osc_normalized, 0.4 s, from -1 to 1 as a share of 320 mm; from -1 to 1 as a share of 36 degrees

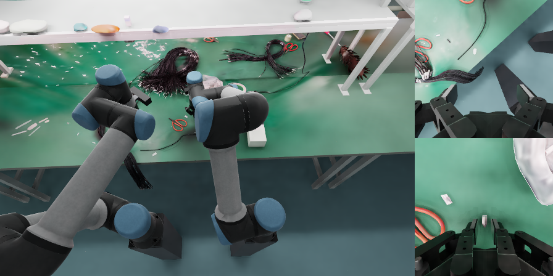R 617 13 37, 0 0 -100, 26 -97 0, 21. L 330 243 320, 1 -2 -100, -67 -74 1, 85. Camera -182 -23 1049, 53 -1 -85, -4 -100 -1

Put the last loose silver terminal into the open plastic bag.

[-0.001, 0.000, -0.015, 0.000, 0.000, 0.000, 0.51, 0.000, 0.000, 0.000, 0.000, 0.000, 0.000, -1.00]
